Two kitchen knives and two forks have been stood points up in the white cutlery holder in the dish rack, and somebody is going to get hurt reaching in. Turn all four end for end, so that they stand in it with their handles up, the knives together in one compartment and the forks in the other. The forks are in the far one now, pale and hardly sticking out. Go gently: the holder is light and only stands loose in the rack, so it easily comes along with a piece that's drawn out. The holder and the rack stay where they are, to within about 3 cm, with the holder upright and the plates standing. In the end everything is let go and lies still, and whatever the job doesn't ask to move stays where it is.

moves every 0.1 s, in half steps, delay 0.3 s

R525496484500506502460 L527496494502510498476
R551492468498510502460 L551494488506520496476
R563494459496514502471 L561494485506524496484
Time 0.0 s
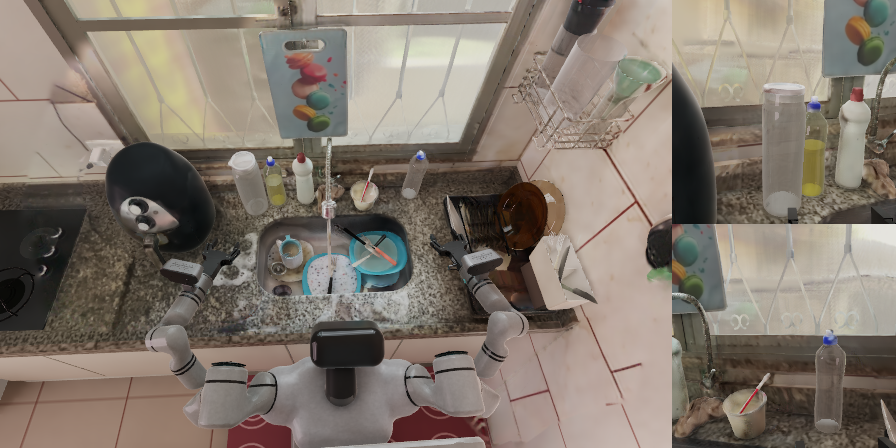C558 R584733392472529592596502529064e591748285 L422733383521529593598498479065e426749279

R542496471498508502490 L541498489502516496500
R542496471498508502500 L543496489504516496500e495498482
R553494464498510502500 L553496486506520496500e496498480
R563492459496514502500 L560494483506522496500
R542496471498510502500 L539496489504514498500
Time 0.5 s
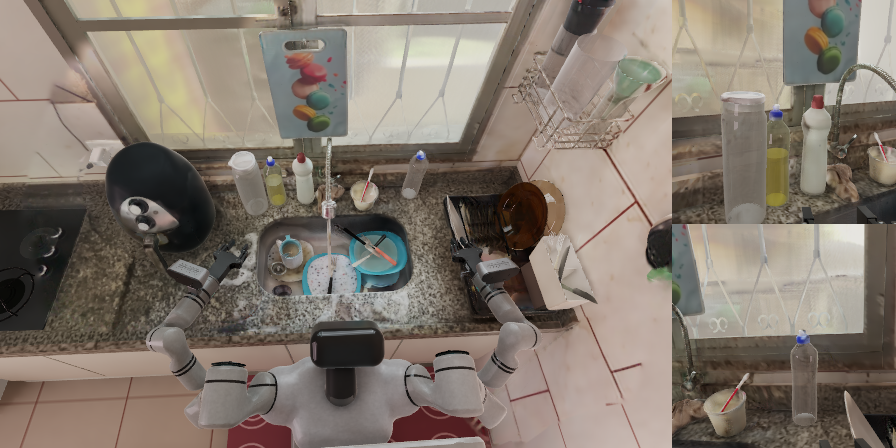C558 R595731386478529593598504521024e594747280 L433731380536524590593498464041e426749278

R542496471498508502500 L543496489504516496500
R551494464498510504500 L553494486504522496500
R563492459496514502500 L566494483504526496500e492496495
R540496471498508502500 L543494489504516498500e489496491
R542496471498510502500 L539496491504514498500
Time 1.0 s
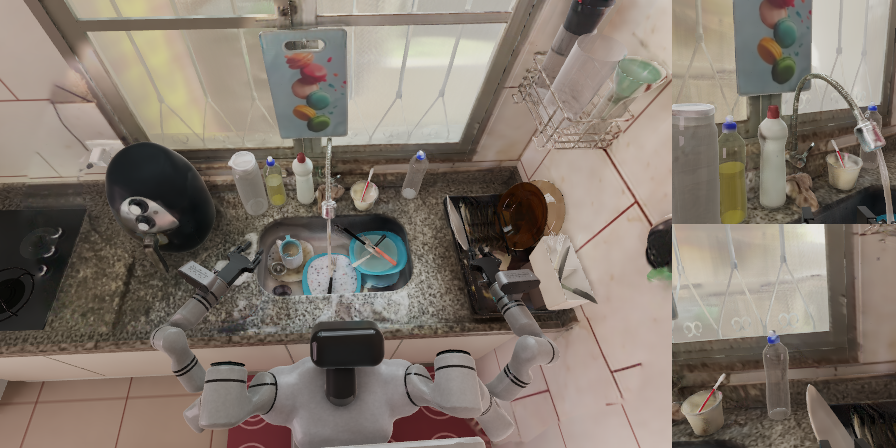C558 R608729377486530594599507512024e597744274 L446730377551519584586498449041e427749276

R551494462498514504500 L553494490506520496500
R562492457496516502500 L569492485506524494500
R538496473496510502500 L543494491502514496500
R536494473498512500500 L547496494502514498500e492498501
R547492462498516502500 L563496495504518496500e494498504
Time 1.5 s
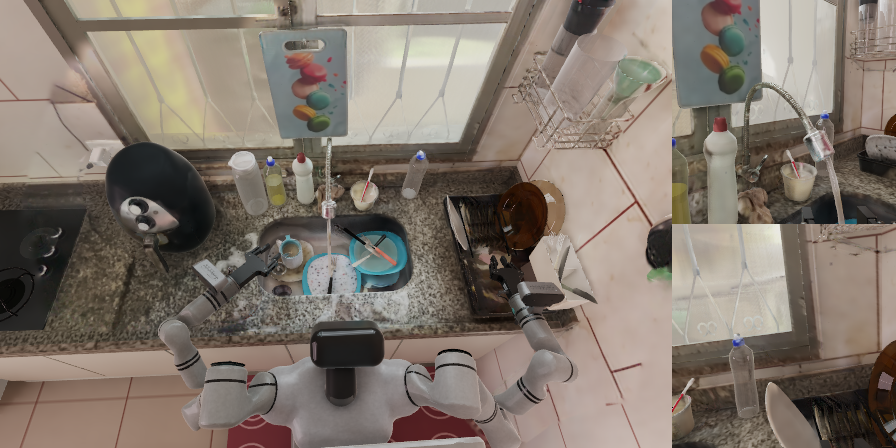C558 R621728368496532595600509501024e599741267 L460728374566514574575499434041e426749276

R556492454496520502500 L569496493504520496500
R552492456496522502500 L568494497504516496500
R549490458496524500500 L574494500504516496500
R550490456496524498500 L576494502502516496500e502500520
R530494470498516498500 L548496502500510498500e487494509
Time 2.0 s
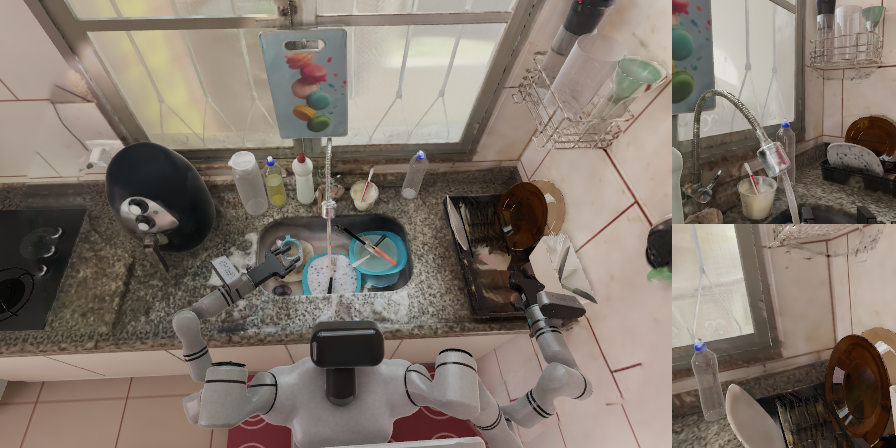C558 R633726359509535593598511486024e601739262 L475728372576510564564499423041e426749279

R530494472498516500500 L542498503502510500500
R537492465498520500500 L558498505502512498500
R545490457496526498500 L576496504502514496500
R530494470498518500500 L552496502500508498500e493496515
R528494472498514500500 L550496504500508498500e485492517
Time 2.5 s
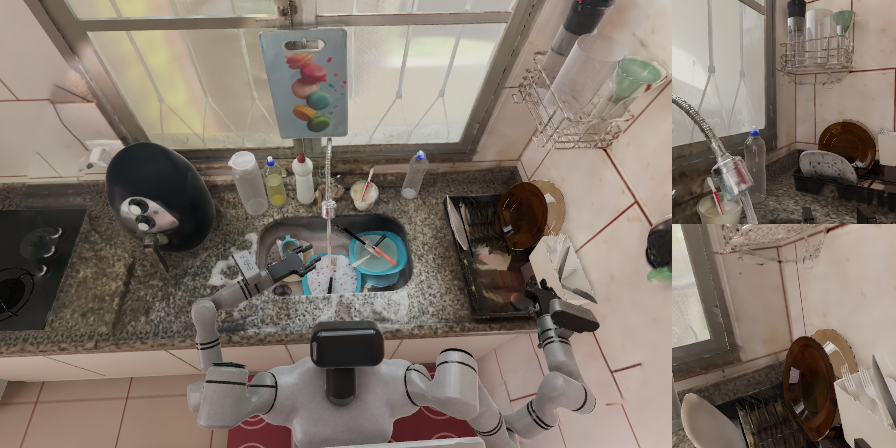C558 R642724351525537590594511469024e600737257 L490727372583508555555499416041e428749283

R535492467496518500500 L558498507502510498500
R541490463496522498500 L574498504502514498500
R526494476498516498500 L552496502502510498500
R511498489498506500500 L552496502502510498500e492490527
L562498505500512496500e491486535
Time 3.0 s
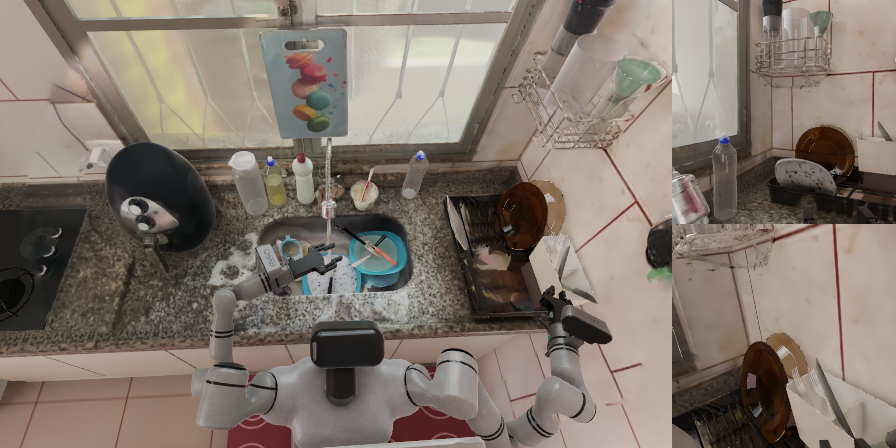C558 R651722342540538583587510453024e600735254 L506727373588506546546499411041e429749290

L572498504502514498500
L548496504502508498500
L552496500502510498500
L564498505500512498500e509484543
L578494502500514496500e510478551
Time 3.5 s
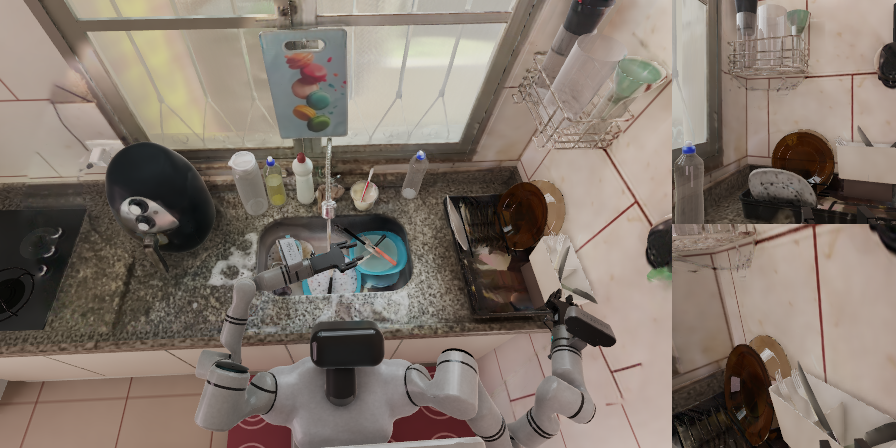C558 R654721340544539581585509449024e600734253 L521726374593504537537499407041e431747298

L550494504502510498500
L542496503502508498500
L546498502502508498500
L548496500500510498500e512482531
L538496499500508498500e502480530
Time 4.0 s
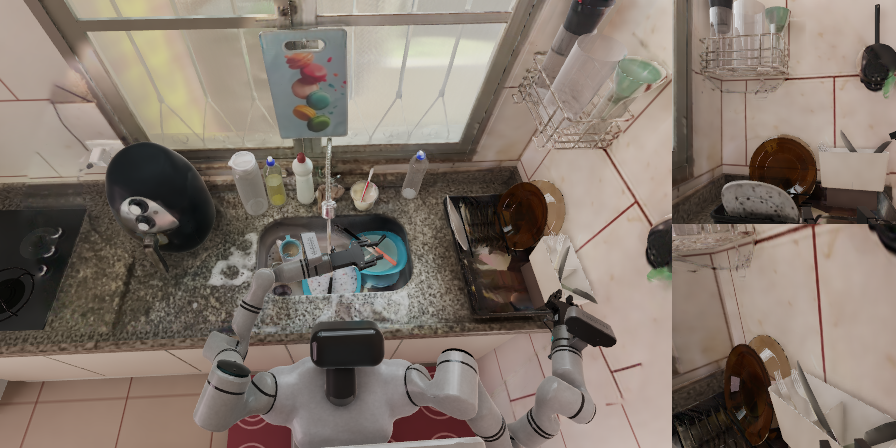C558 R654721340544539581585510449024e600734253 L535726375596502529529499404041e434744307

L528496502
L522498502500504500500
L520498502
L514498501
L514498499500502498500e493488513
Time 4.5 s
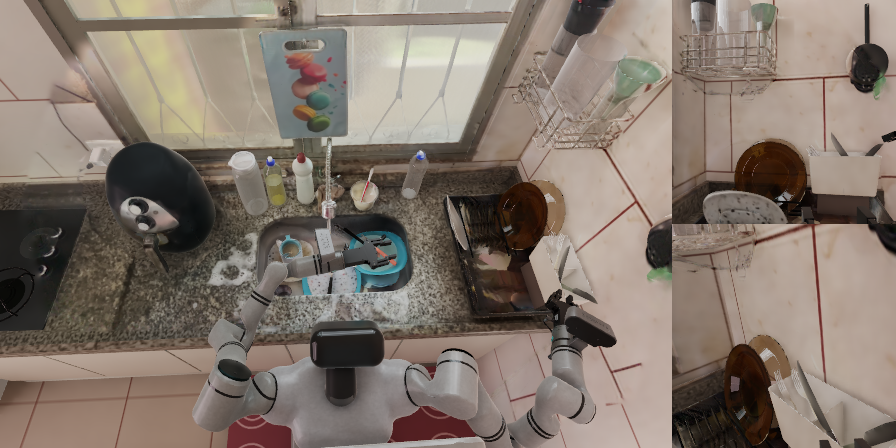C558 R654721340544539581585510449024e600734253 L544726375597501523523500403041e437741313

L514500501500504498500e493484517
L512498505
L510496503
L506498500
hold
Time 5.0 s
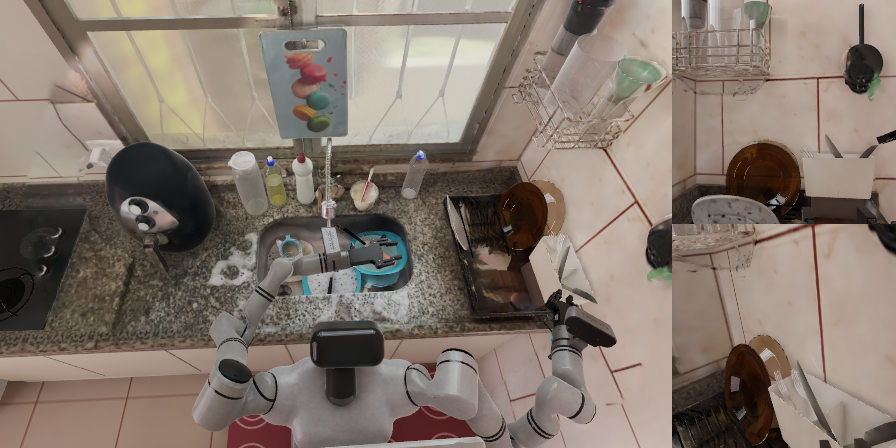C558 R654721340544539581585510449024e600734253 L548726375598500520520499402041e438738316

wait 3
R525500484512498501500
R549502468522494502500
R561506459527496508500
R559506471529494508500
R554506480528494506500
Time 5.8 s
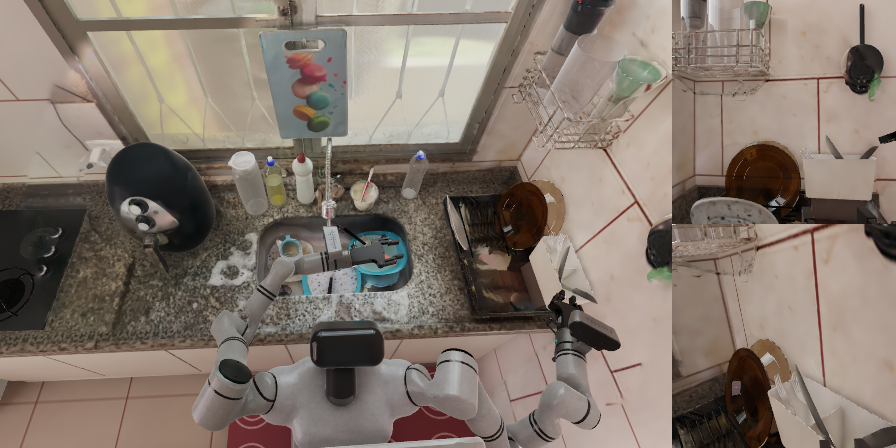C558 R657721338543535583587511451024e599735253 L549726375598500520520499402041e439738317

R543506489524494506500
R529502494516496503500
R522502502514496501500
R522504506514494501500
R522506506512496503500
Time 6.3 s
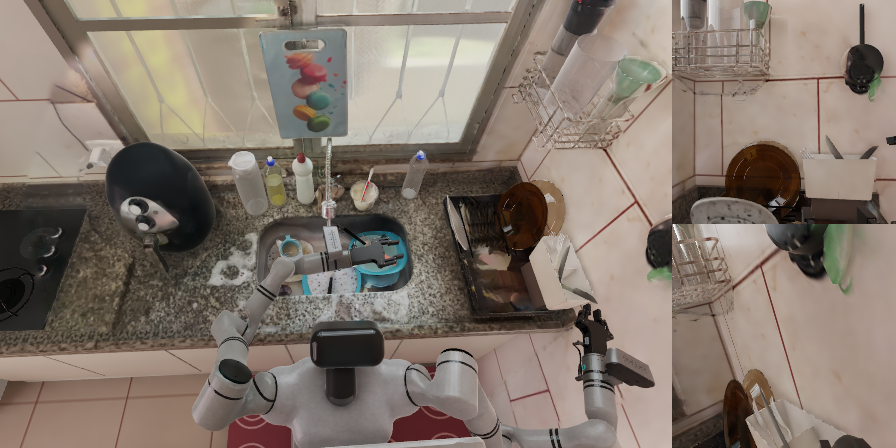C558 R671723331538518591588524459024e597738255 L549726375598500520520499402041e439738317

R515502507510496503500
R511502507508496501500
R512502505508498501500
R512502505508498501500
R514502505508496501500
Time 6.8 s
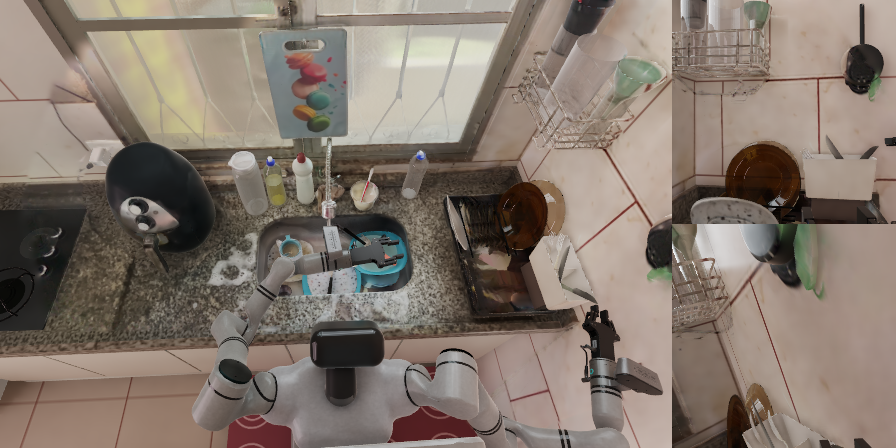C558 R676724331534510593589529464024e600737258 L549726375598500520520499402041e439738317

R510500505506498500500
R504498504
hold
hold
hold
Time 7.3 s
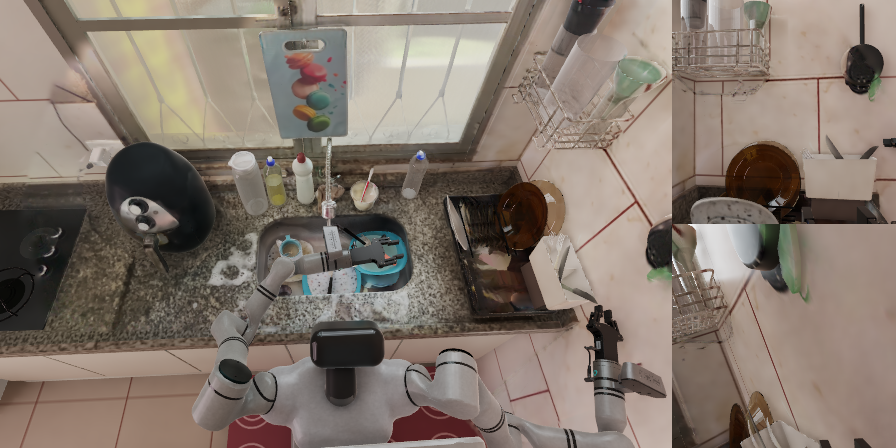C558 R679725332533505594589532467024e602737261 L549726375598500520520499402041e439738317

R499508516
R500516528
R497520532
R499512518
R499510514500498502500
R499510516
R499510518
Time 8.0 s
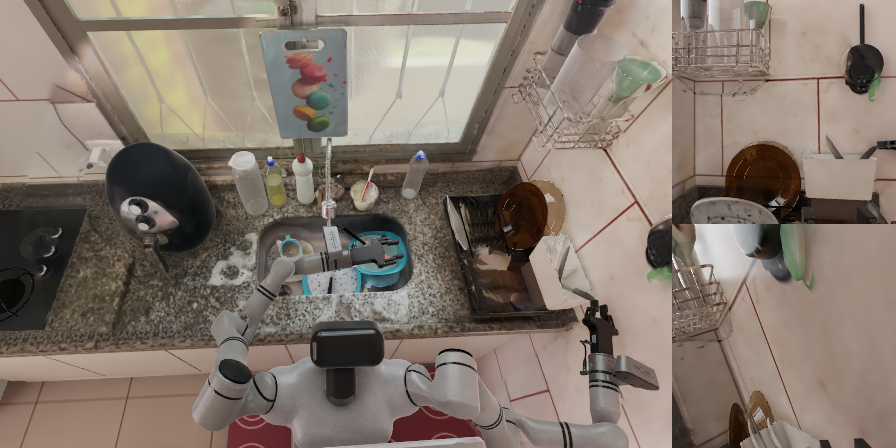C558 R679727336533504594589532467024e602738263 L549726375598500520520499402041e439738317

R499508516
R499510514
R499508512
R501506510500500500488
R503506510500500500488
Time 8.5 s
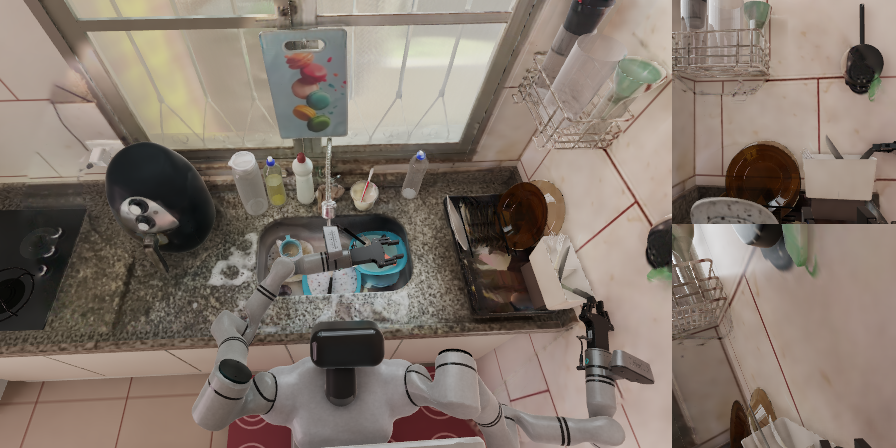C558 R679729339532504595589533468024e602739265 L549726375598500520520499402041e439738317

R501506508498500500480
R500502504498500500486
R500500502500500500494
hold
hold
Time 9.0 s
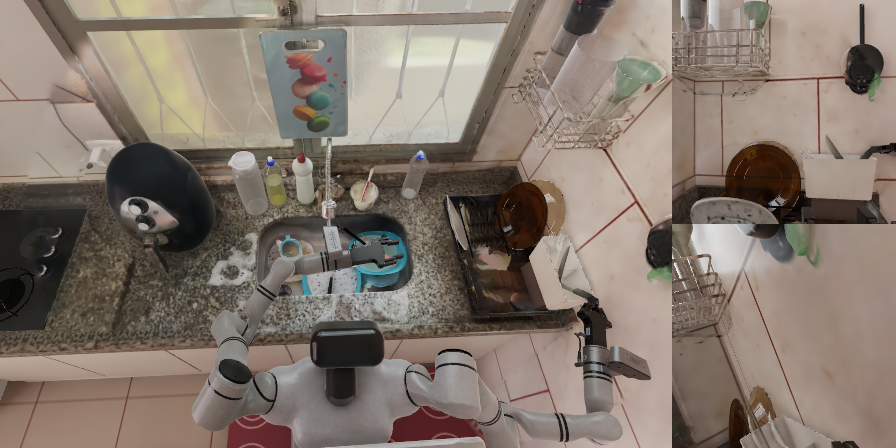C558 R679730341532505595589532468004e602739266 L549726375598500520520499402041e439738317

hold
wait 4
R501478490 L502500502
R502458478 L502500504502500500500
R498436474500500496498 L502500504504498500500
R494430475500502494498 L502502504
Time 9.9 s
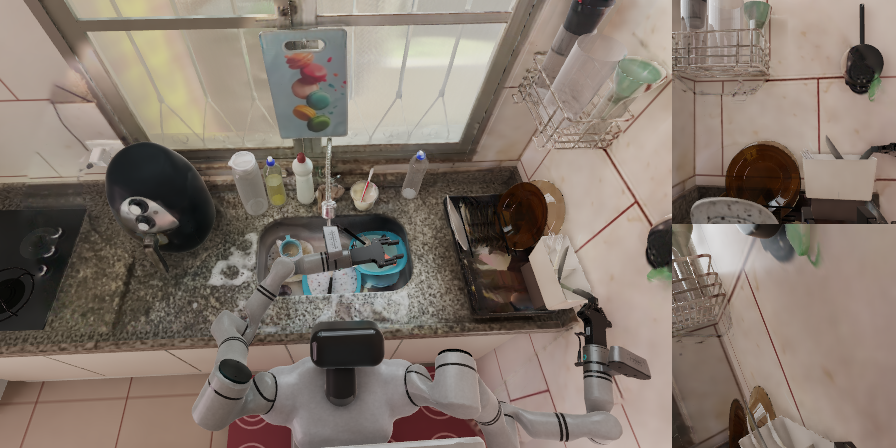C558 R679730341532505595589533468002e602739266 L549726375598500520520499402041e439738317

R487426485503504492498 L502502504e489492507
R483426491503504492498 L502502504502498500500e485490509
R485438493503504492498 L500500506
R485438491503504492498 L498500504
R483432491505506492498 L500502504502498500500
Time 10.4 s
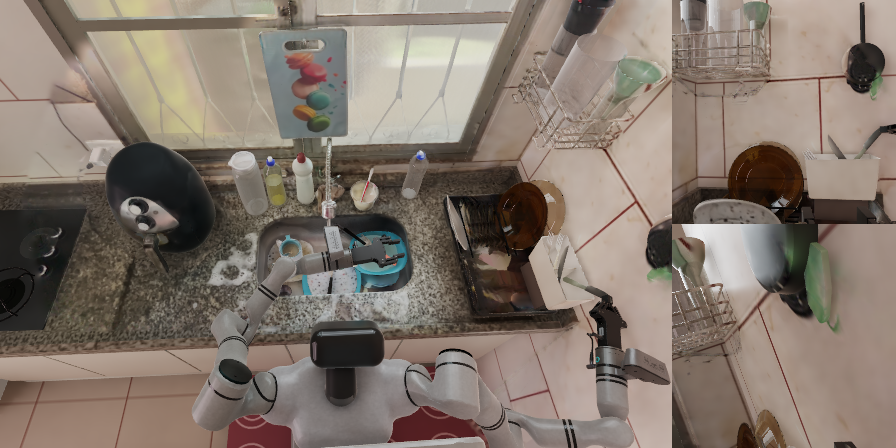C558 R677714337534502594589531467002e603737262 L550726376598499521521501402041e439737317

R485436493503506492498 L500502504
R469452490499498492498 L500502504e492494505
R451458486493492489498 L502502504502498500500e491492507
R459468489495492492498 L500502506
R453484490491486491498 L500500504
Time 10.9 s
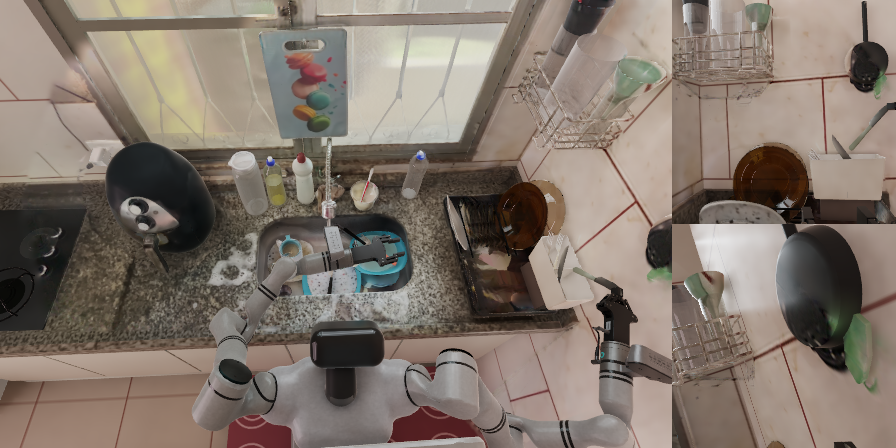C558 R672698336536497593590528466002e603735259 L550726377597499522522503403041e438737318

R437496487487480493498
R429494484485480491498 L500500504502498502500
R430498494485480491498 L500502506
R425502504485478491498 L500502504504498500500
R435502505487482493498 L500502504
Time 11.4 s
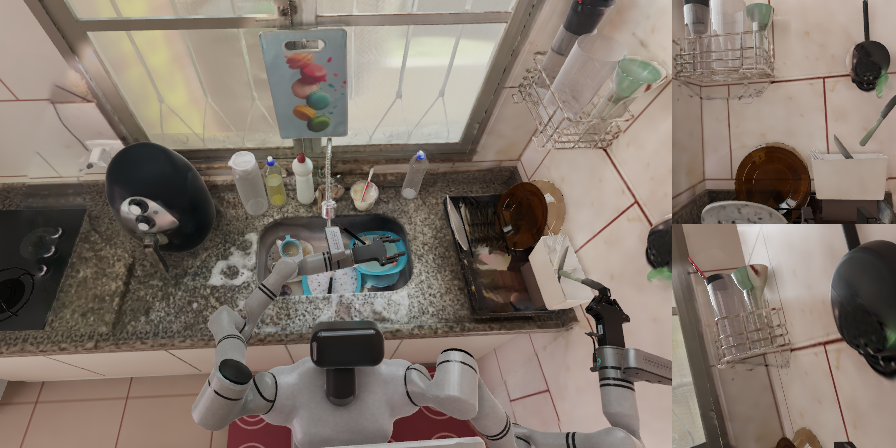C558 R658693333524502597595519476002e604731253 L551726378597499523523504403041e437736319

R444506520486484495498 L500500504e494492506
R445512536488484495498 L500502504e491490507
R443514542488482495498 L500502506502498502500
R448514546490484495498 L500502506
R450514552490484495498
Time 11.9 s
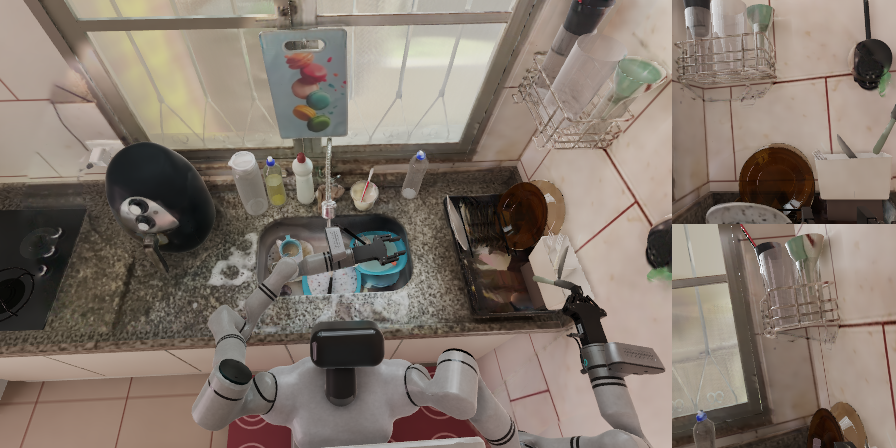C558 R642694336509513599599511490002e606727250 L551726379597498524524506403041e437736319

R452514554490486497498 L500500504502498500500
R469508538492490497498 L500502504
R469508538494490496498
R462512547492488495498 L502502502
R452516554490486495498 L502502504502498500500
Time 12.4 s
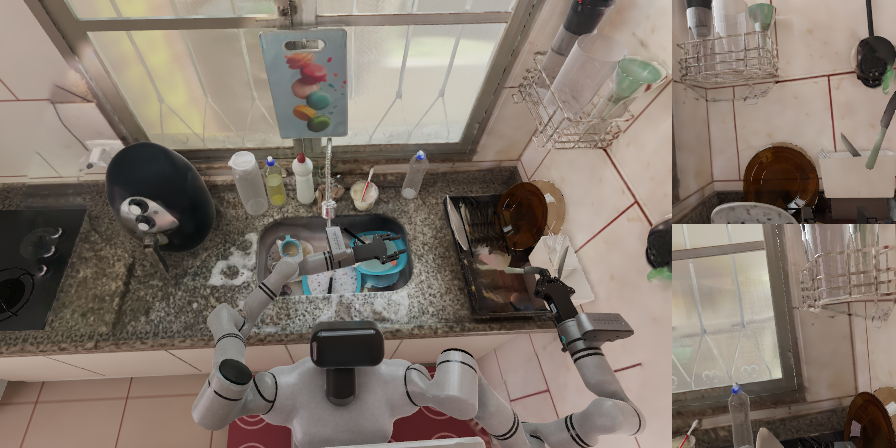C558 R630698348496521598600509502002e610726254 L551726380597499526526507404041e436735320

R469508536494492498498
R465506535494492496498 Le492492505
R456508543492490495498 L500500502e492492505
R444508550490486495498 L498500506502498500500
R465504533494492496498 L500502504
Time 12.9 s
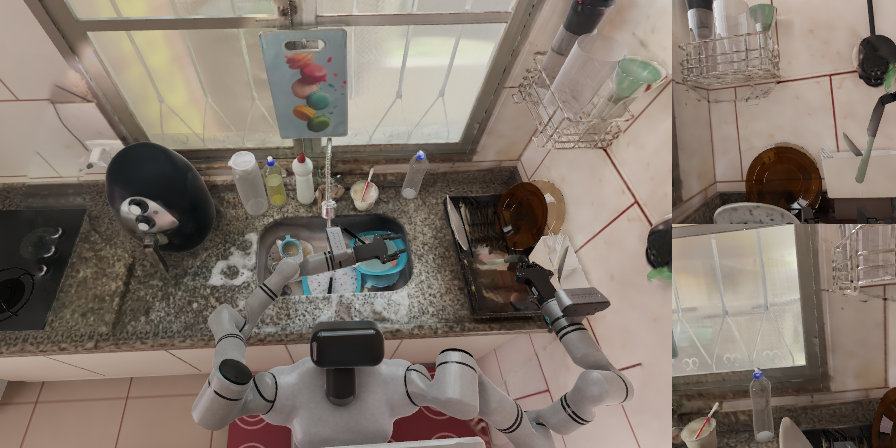C558 R621701358488528595599507511002e614724260 L551727380596498527527508404041e437735319

R462500529496494494498 L502502502
R451502534492494495498
R437500539492490493498 L502502502502498500500
R460496527496494494498
R460496525496496494498 L502502500e494492506
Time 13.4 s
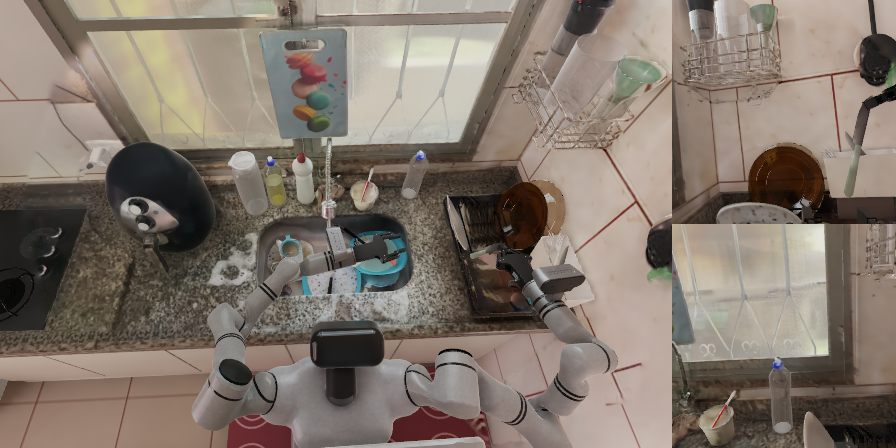C558 R609704368481534592598506518002e618720266 L551727381596498527528509404041e436735320

R449498532492496493498 L502502502e493490508
R435496535493492491498 L502500506502498500500
R458494525497494492498 L500502504
R458494525497496492498 L502502502
R447498532494496494498
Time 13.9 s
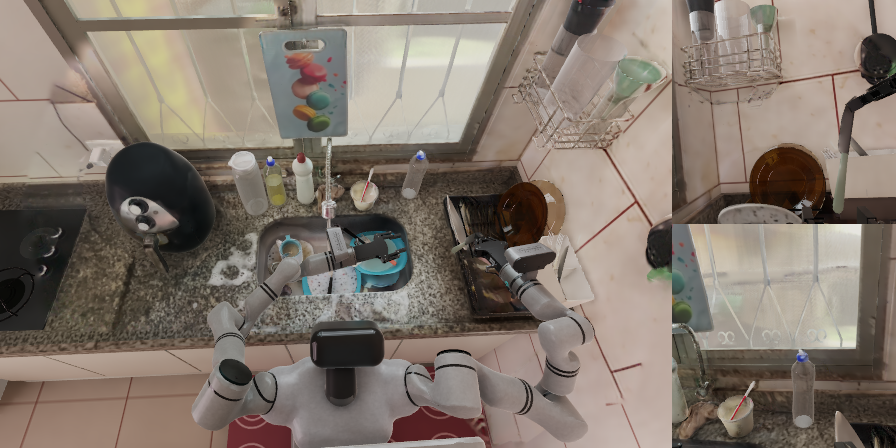C558 R596704376477541588597504523002e623713274 L551727381596498528528510405041e436734320

R437494533495492492498 L502502502502498502500
R458492525496494494498
R466492519498496494498 L502502500
R470496520496498496498
R471496518498496496498 L502502502
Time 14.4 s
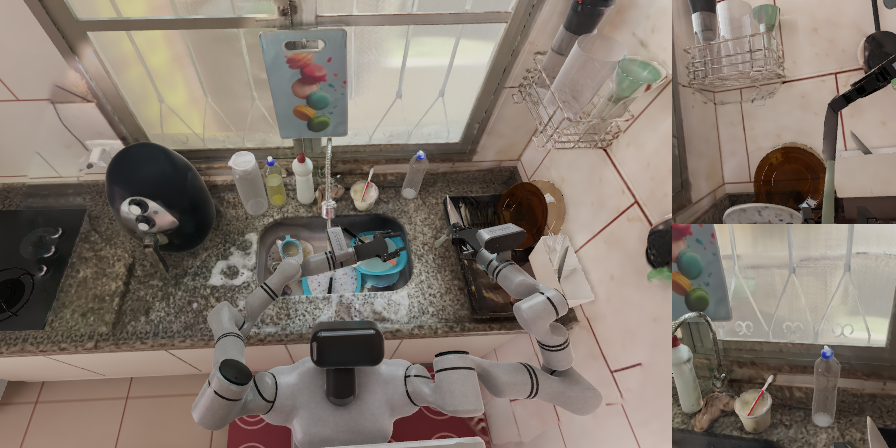C558 R583704383475547585596501527002e627703285 L552727382596498529529511405041e436734320

R479494514498498496498
R483496511
R487496509
R487498507500498498498
R487498507
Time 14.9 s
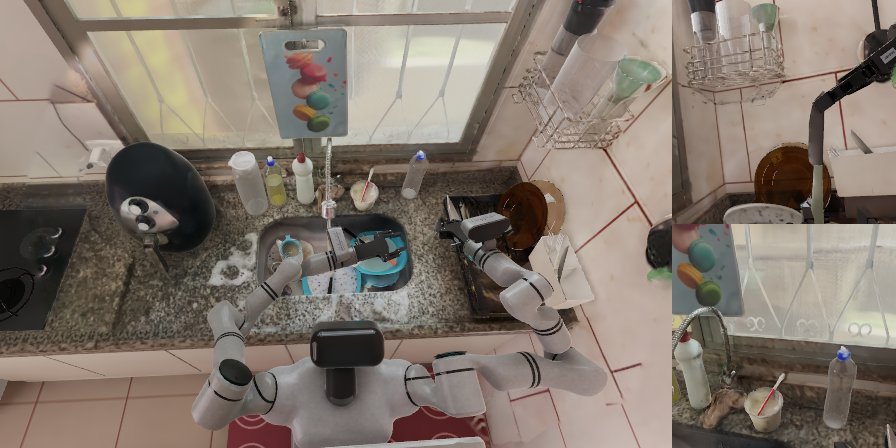C558 R576703387474550583596500530002e628696292 L552727382596498530530511405041e436734321

R487496509498498498498 L500500502
R489496509
R496496504
hold
hold
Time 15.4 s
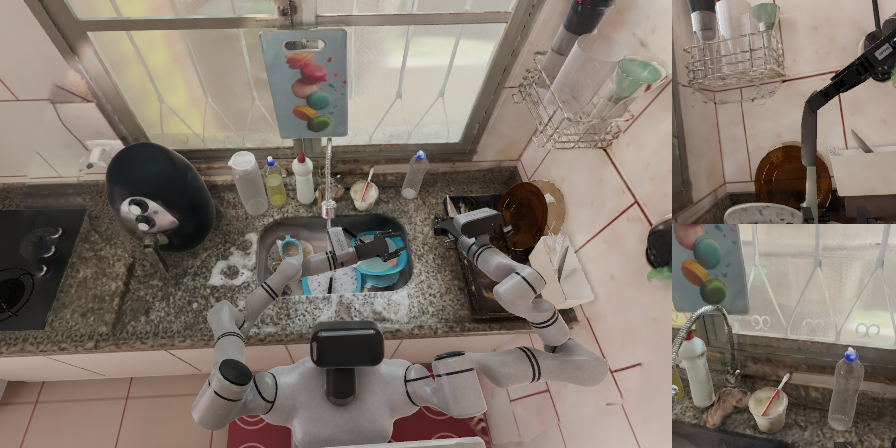C558 R572703389474551582595499531002e627693295 L552727383595498530530511405041e436734321

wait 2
L527498512502498498500
L554494524
L573488522502500500500
L553488512
L545492510
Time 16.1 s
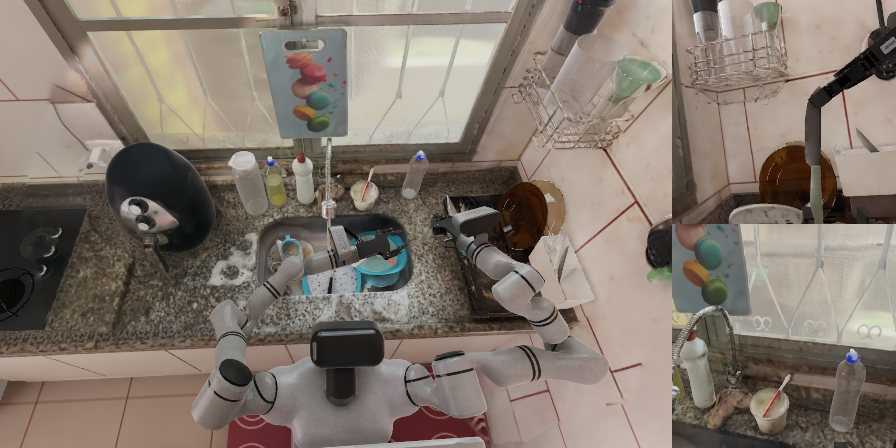C558 R572703389474551582595499531002e627692296 L555727385595498531531512406041e439733322

L543496513
L544494507
L538496503
L530498504
L524498502
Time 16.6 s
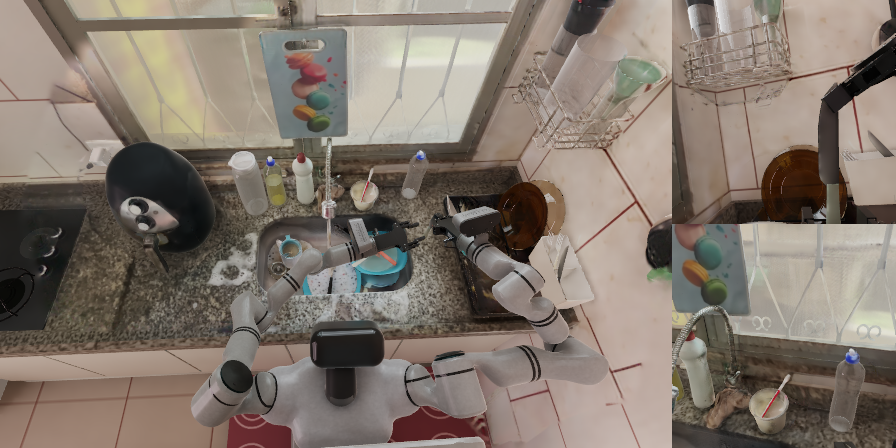C558 R572703389474551582595499531002e627692296 L567725390595498532531514406041e452730326

L520498500500500498500
L518498499
L516500499e505486508
L514500501e505482512
L511498507
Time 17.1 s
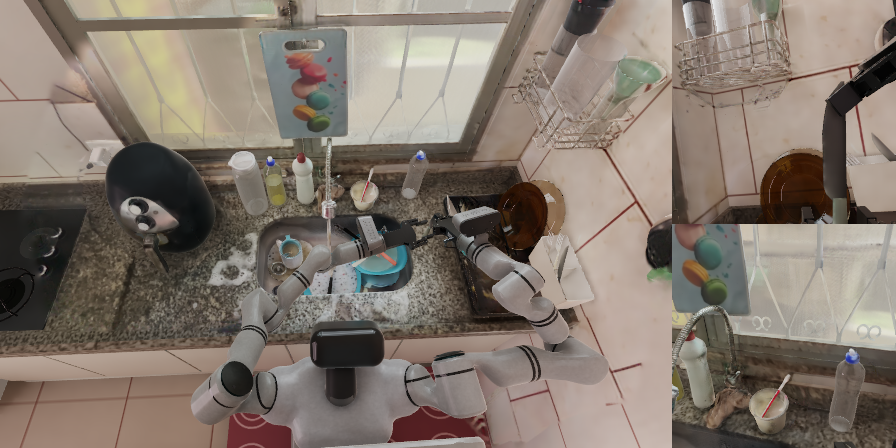C558 R572703389474551582595499531002e627692296 L572725392595497532532514406041e458728327

L508498507
L506498498500500500460
L504502496500500500460
L502502496500500500473
L500504500500500500489
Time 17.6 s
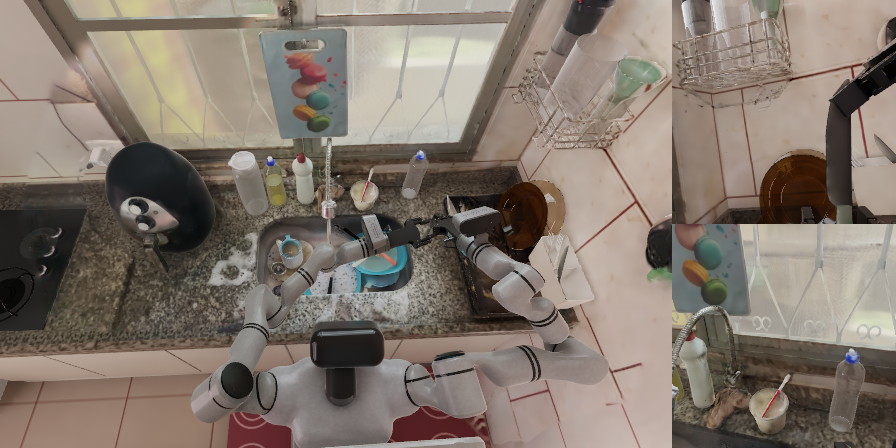C558 R572703389474551582595499531002e627692296 L575724393595497532532514406035e460725328

L500504502500500500489
L500504502500500500489
L498502502
hold
hold
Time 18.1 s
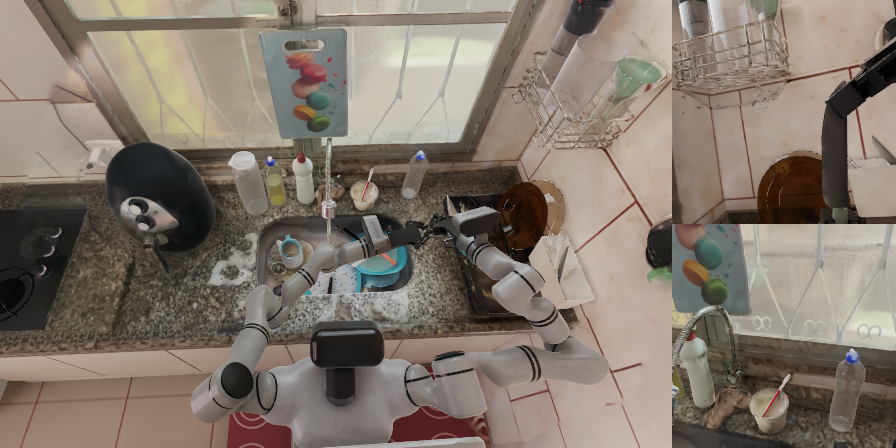C558 R572703389474551582595499531002e627692296 L576724392595497531531514406012e461725328

hold
R500498500500500500540
R500498500500500500540
R500470496500500500534
R501440492500500500514 L502496496
R499434492 L502496496
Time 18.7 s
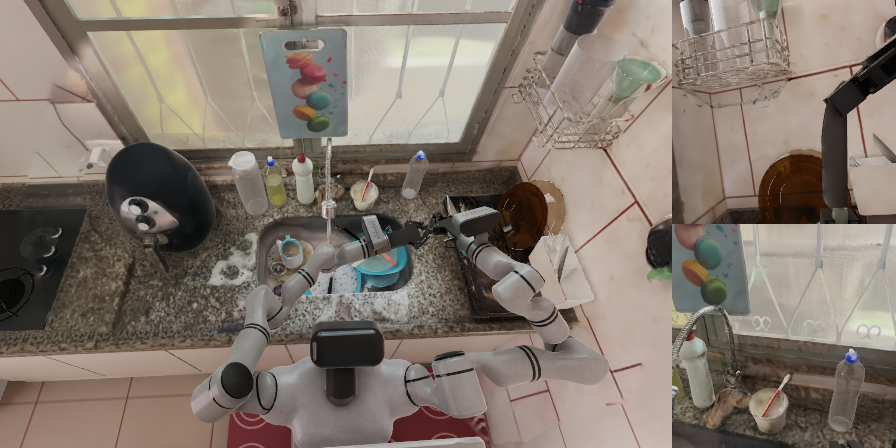C558 R572703389474551582595498531020e627691296 L575725393595497532532514406012e461725328

R499470492 L502496496543500515490
R497496492496498498500 L502498498586498529490e502502498
R497504490496498498500 L502500500600496532490
R497502490496498496500 L502502498598496532490
R497504490 L502504496598498534490
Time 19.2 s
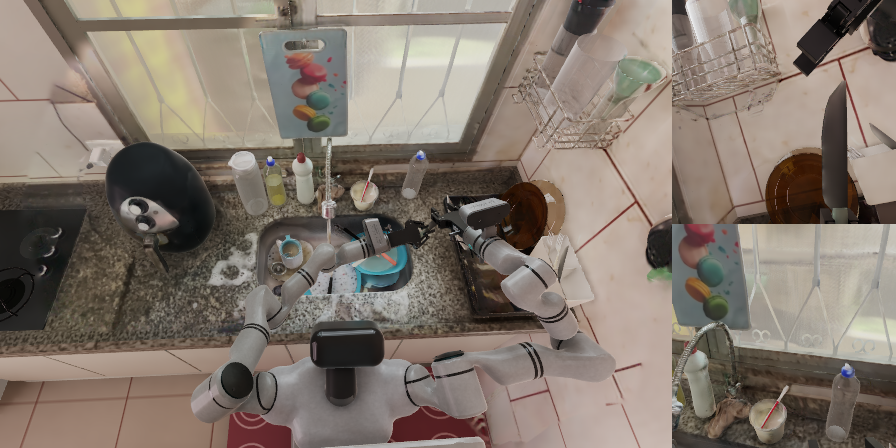C558 R573693388475551582595498531043e627685297 L575725393595497531530538412012e461726328

R497504490496498498500 L502502496600498534490
R497504490496498498500 L502502496600498534490
R499504490 L504502494598498532490
R497502490498500496500 L502502496598498532490
R497506490 L502506496598496532490
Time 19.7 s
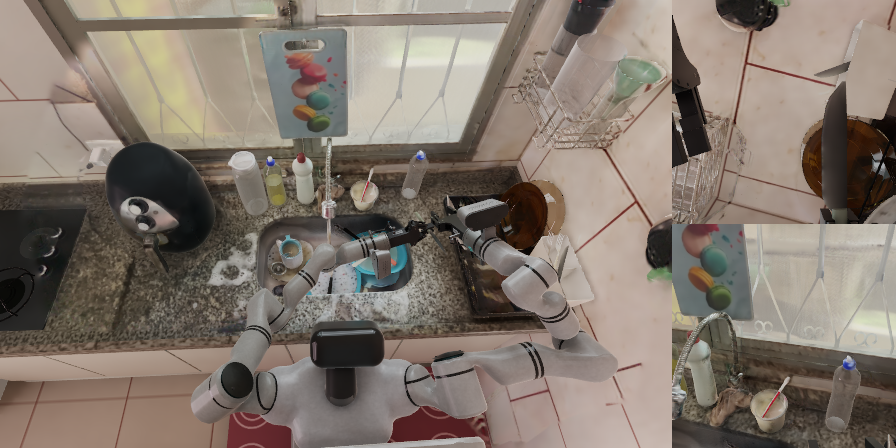C558 R573694386475554580595497532043e627683297 L575724393595497532508598484012e463727326

R497504490496498496500 L502504498598496532490
R497504490 L502502496598498534490e502500500
R499502490496498498500 L502502496598498534490e500498502
R497504490 L502498500598498532490
R497504492496500498500 L502500500598496532490
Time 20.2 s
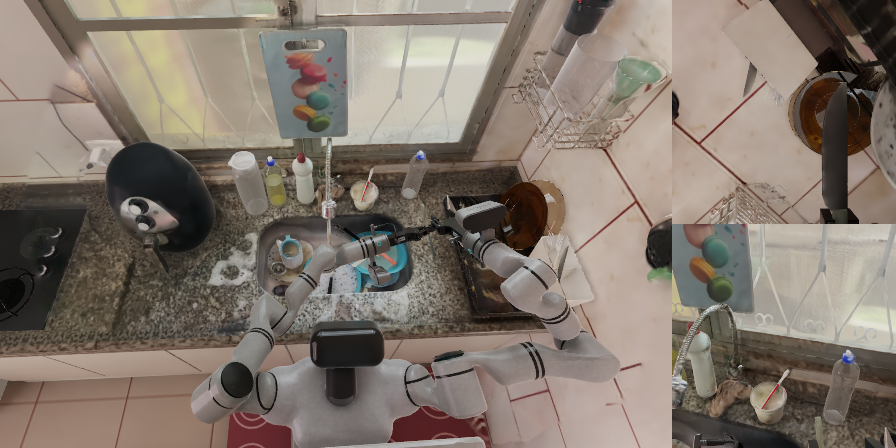C558 R573694384477556579595494532043e626681296 L575725392595496532479568570012e465729324

R497506492496500496500 L504500494598498534490
R496524504 L502500494555500518490
R493540515 L500500500514500503490
R490546521
R490544523 L504500496
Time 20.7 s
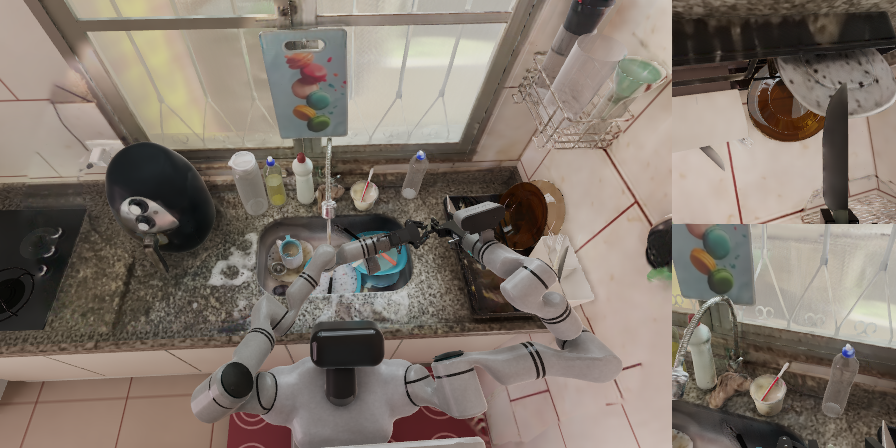C558 R573696382478559578594493532043e626680296 L575725392595497531469482593012e466729324

R491526513 L504500496e487492509
R491522511 L504500496e485492511
R493524513 L496498506
R493528511
R493518509 L502504496
